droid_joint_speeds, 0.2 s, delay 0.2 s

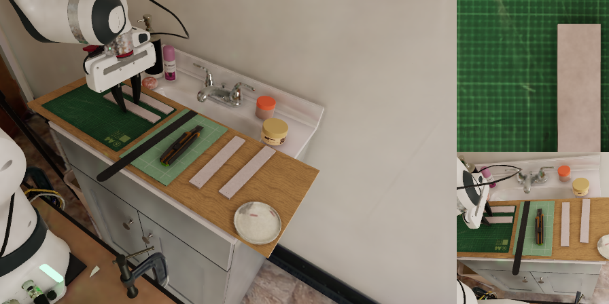R joints 4 3 16 -147 -7 151 -16, 422 152 34, 0 0 -100, 100 -3 0, 38. Camera -36 -420 533, 63 34 -70, 53 -85 7

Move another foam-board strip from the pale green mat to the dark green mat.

[-0.23, -0.23, -0.23, -0.18, 0.07, -0.06, 0.55, 0.44]
